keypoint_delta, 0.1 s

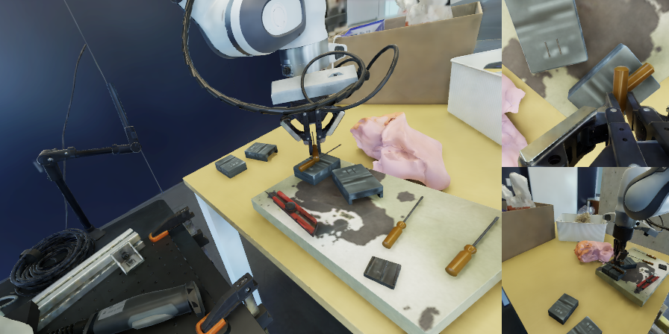R 87 265 493, 2 100 0, -99 2 16, 13. Camera 377, -11 49 86, 97 22 0

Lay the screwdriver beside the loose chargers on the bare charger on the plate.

R520491458480501500507499497
